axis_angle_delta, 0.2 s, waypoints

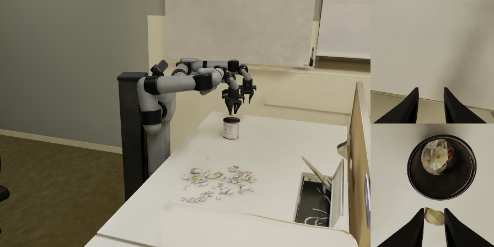R 393 147 148, 0 -1 -100, 91 41 0, 23. L 470 419 130, 0 -1 -100, -100 0 0, 28. Base. Camera 394 -1880 823, -12 93 -34, 99 12 0

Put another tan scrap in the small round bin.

right position: 0.0 3.3 -2.2; rotation: -0.05 -0.05 1.00 3.5; gripper: 1.6
left rotation: 0.05 0.91 -0.42 0.1; gripper: 2.8
base: 0.0 0.0 0.0
